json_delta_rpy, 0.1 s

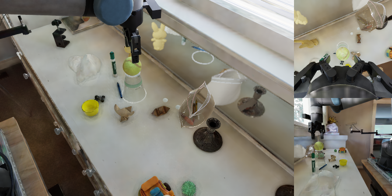R 551 50 192, 0 0 -100, -34 -94 0, 85. Camera 235 -464 629, 40 55 -74, 81 -59 0

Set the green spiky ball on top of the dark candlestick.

{"arm": {"position": {"x": -0.2, "y": -0.2, "z": 5.9}, "grip": 1.00}}
